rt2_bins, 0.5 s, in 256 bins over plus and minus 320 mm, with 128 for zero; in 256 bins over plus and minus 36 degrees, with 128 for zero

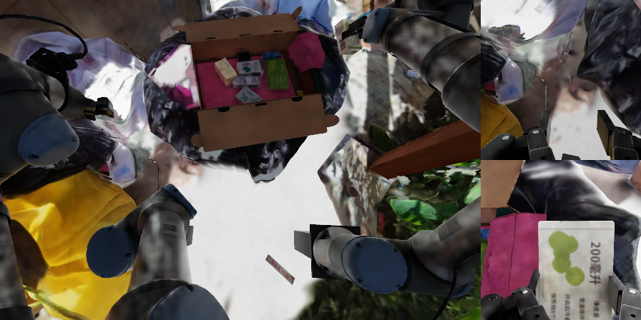R 709 -352 586, 30 48 -83, 30 -87 -40, 61. L 351 400 659, 26 5 -97, 20 -98 0, 46. Camera 83 -10 1201, 27 3 -96, 4 -100 -2

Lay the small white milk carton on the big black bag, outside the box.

0 130 131 97 128 128 128 77 128 128 128 128 128 128 121
